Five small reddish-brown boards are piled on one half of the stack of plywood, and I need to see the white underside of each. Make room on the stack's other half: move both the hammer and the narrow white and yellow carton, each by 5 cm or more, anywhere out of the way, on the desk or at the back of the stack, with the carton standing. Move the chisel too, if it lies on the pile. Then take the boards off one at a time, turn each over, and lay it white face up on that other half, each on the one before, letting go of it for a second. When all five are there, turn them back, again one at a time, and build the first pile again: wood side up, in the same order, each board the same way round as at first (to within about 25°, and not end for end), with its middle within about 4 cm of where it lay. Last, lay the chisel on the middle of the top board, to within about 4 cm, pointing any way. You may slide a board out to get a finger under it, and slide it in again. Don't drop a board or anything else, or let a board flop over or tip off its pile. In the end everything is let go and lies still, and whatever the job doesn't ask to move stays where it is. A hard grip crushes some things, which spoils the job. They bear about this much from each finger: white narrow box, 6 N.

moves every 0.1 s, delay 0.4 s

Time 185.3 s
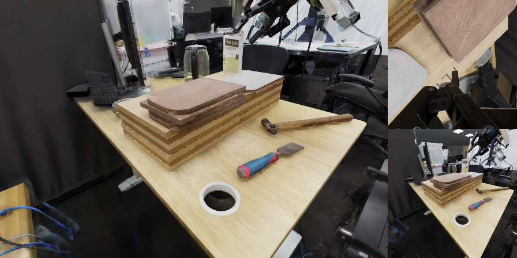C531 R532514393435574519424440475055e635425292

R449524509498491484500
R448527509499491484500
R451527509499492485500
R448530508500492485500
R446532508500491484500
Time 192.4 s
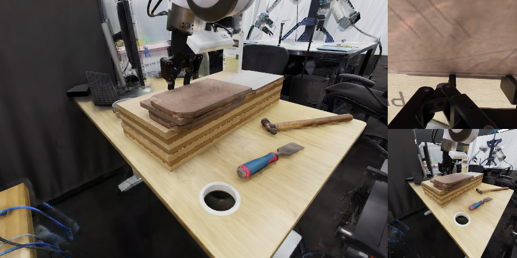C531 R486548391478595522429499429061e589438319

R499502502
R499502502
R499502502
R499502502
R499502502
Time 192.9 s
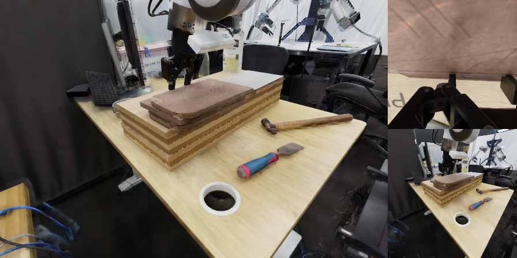C531 R486548390478595522429499430061e590438318

R499502502
R497490505
R494478508
R497466507501499499500
R498455506502498499500
R511446497505495498494
R524441487507492496494
R539439477509490494494
R550440469510488493500
R557442464511487493500
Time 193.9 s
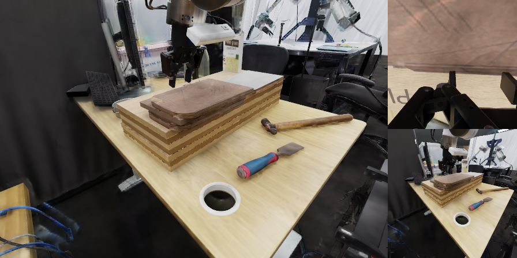C531 R487545391480596521428500430061e591437318

R560445463511487493500
R554453464512485493500
R546461467514484492500
R531475471516482492500
R518487475518481492500
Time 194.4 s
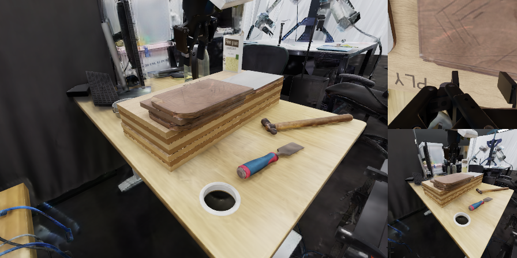C531 R501526383488595528436515424054e606429307

R508496479519480492500
R503501481520480493500
R499504482521480496500
R498504482521480497500
R500504482521481498500
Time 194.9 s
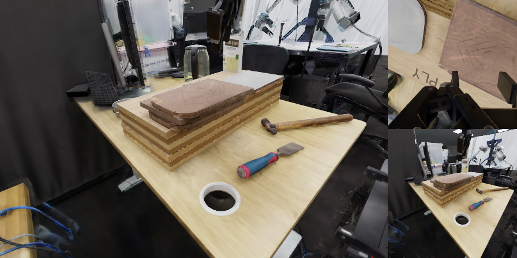C531 R516517373494590543454536419054e623425295

R501504482522481499500
R502504483522481500500
R503506483522481500500
R504507483521481501500
R504508483521481502500
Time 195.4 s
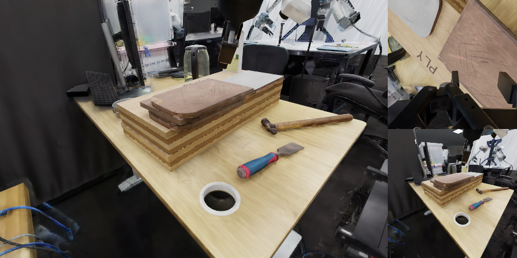C531 R517523367491577563478560423054e625425292

R504509483521481502500
R505511482521481503500
R505511484521482503500
R504512484522482504500
R503515486521482504500
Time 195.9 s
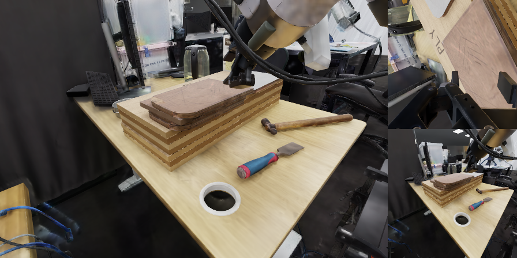C531 R518530361476556579495581441054e626425288

R500519486521483504500
R498524487520483504500
R495527487520483504500
R493529489518484504500
R491531491516485503500
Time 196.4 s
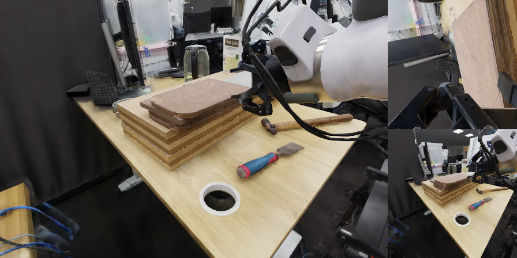C531 R522536357455530584502594467054e623425287

R487527497511488502500
R485523503507492501500
R484516511503496500500
R483508516
R483502517
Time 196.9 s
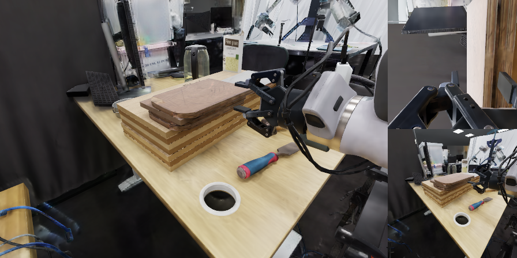C531 R522542354437504578500600495054e607427296

R486499514
R488500512
R489502511
R488503512
R488504513
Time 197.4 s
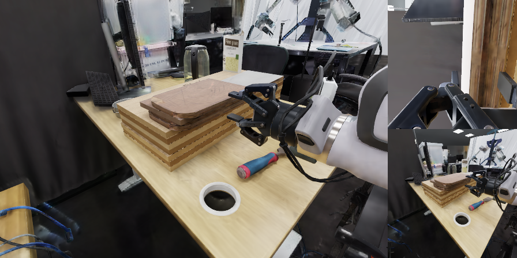C531 R519547355433499574499600500054e596431305

R488505513
R489506511499501497500
R491506509499501497500
R492506507499501497500
R493506506499500497500
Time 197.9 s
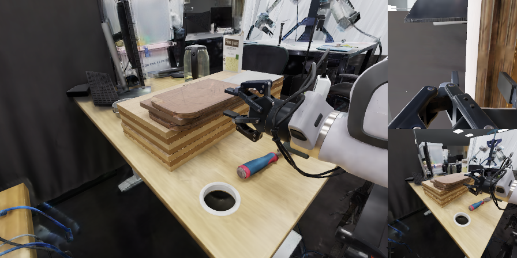C531 R517545357433498574498600500054e596432306

R493505506500500497500
R493505506500500497500
R494504506
R496503504
R497502501
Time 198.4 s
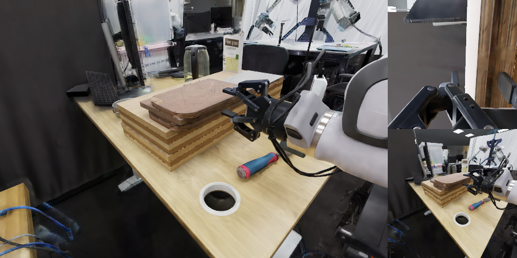C531 R516546358433499574497600500054e596432307

R499501499
R500500498
R500499498
R500499498
R500499498
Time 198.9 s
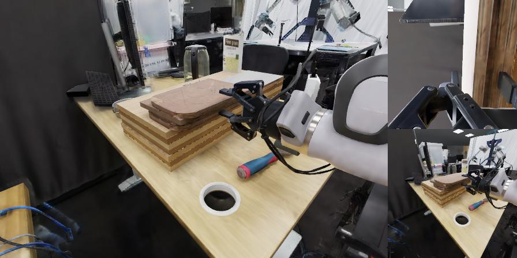C531 R514547361433500574500600500054e595432308

hold
hold
R502499500
R502499501
R502499500
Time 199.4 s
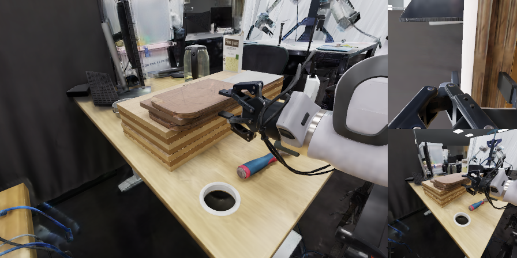C531 R514547360433500574500600500054e595433308

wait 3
R501499500500501500460
R501499500500501500460
R501499500500501500460
R502499500500501500463
R502499500500501500480
R502500500500501500486
R502500500500501500486
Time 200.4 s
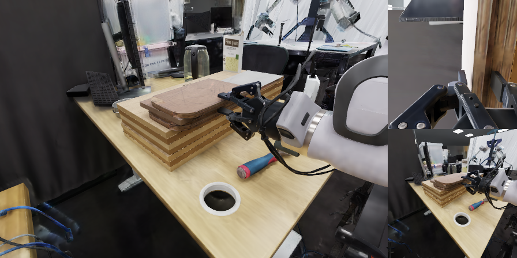C531 R514547360433500574500600500037e595433308

R502500500500501500486
R502500500
hold
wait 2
R501490501
R501480501
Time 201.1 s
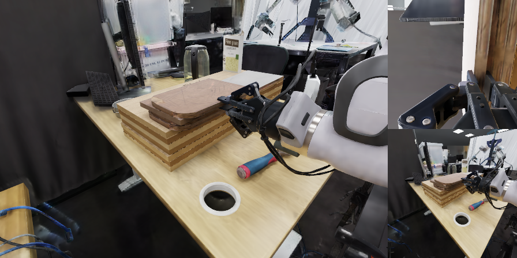C531 R514547360433500574500600500015e595432308

R501468501499501500490
R501458501498502500490
R501449502496506499490
R500442502494509500490
R497438501492512500490
R492436500490514500490
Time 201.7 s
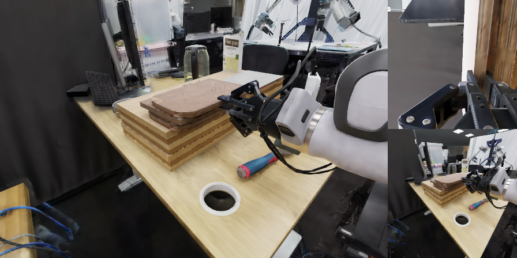C531 R514546360434503575502600498015e598431305

R488437502488515500490
R486440505487516499490
R486443510486516500490
R487446514485516500490
R487448519484516500490
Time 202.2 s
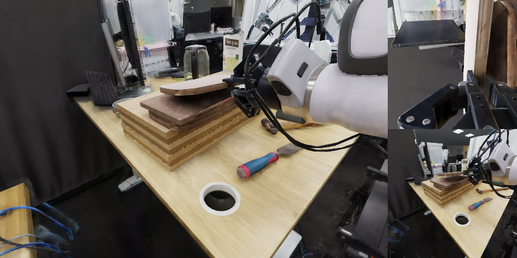C531 R518535361450518585506598482015e615426292

R487449521484516501490
R487449524484516502490
R487450526484516502490
R487453528483515503490
R489454530484516503490
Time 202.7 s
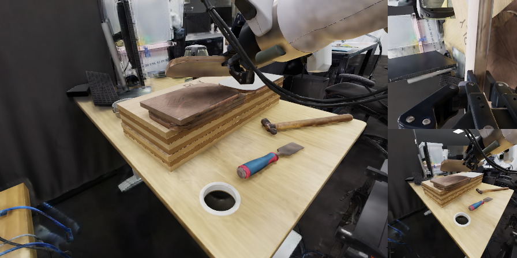C531 R517522364474540588502591459015e626425285

R490457533484516504490
R490461534483516504490
R490466536482516504490
R490468537482516505490
R490471539482516506490
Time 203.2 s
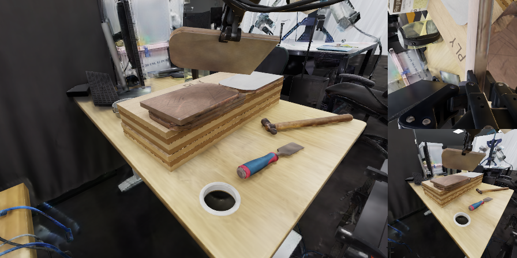C531 R517510370492562578488577438015e627425286

R491472540482515507490
R494473541482515507490
R497474543482515508490
R500476544483515509490
R502477544483515510490
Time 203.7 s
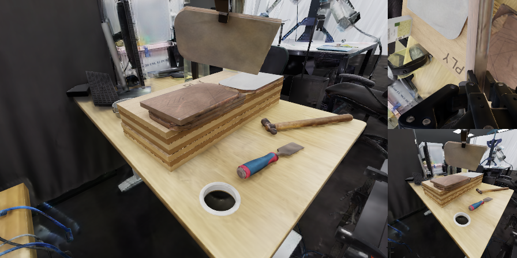C531 R518501379502581559467556424015e624425291

R504480544484515511490
R506482543484515512490
R508485542484515513490
R510488542485515513490
R512490541485515514490
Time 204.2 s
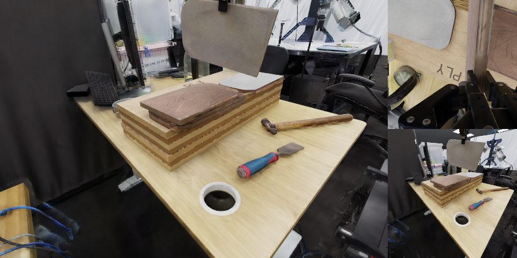C531 R519497388500594535446530421015e619425298

R513491540486515514490
R514493538487514515490
R516495537487514516490
R517498535488515517490
R519500534489515518490
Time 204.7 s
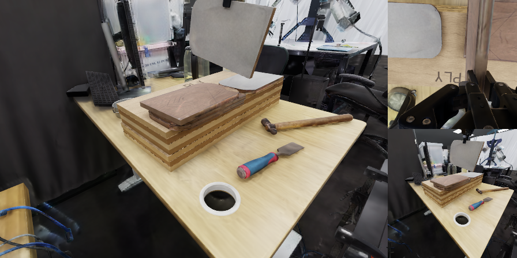C531 R524495398486598514428500430015e618426303

R521504532490516518490
R523508529491516519490
R526511525492516519490
R528513521493516519490
R530513517494517519490
